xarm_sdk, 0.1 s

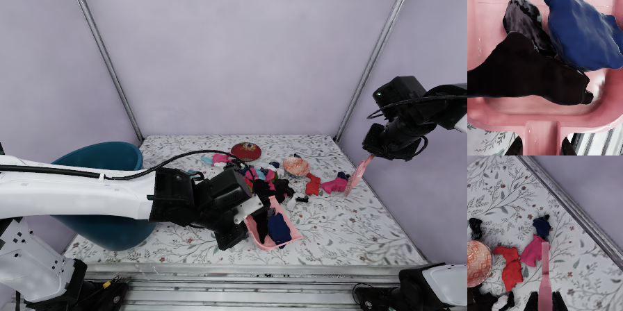R 310 -400 256, 50 -30 -81, -60 -79 -8, 8. L 127 -4 134, 18 -47 -86, -93 -37 2, 26. Camera -92 8 579, 77 2 -64, 2 -100 -1
right.set_servo_cartesian([309.8, -400.3, 256.2, -174.5, -35.2, -40.5])
right.set_gripper_position(67)
left.set_servo_cartesian([127.5, -3.5, 134.5, 179.0, -30.3, -67.5])
left.set_gripper_position(227)

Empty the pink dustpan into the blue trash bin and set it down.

right.set_servo_cartesian([347.4, -410.6, 256.5, -169.9, -38.1, -59.7])
right.set_gripper_position(0)
left.set_servo_cartesian([147.6, 15.6, 198.9, 177.4, -35.2, -61.2])
left.set_gripper_position(0)
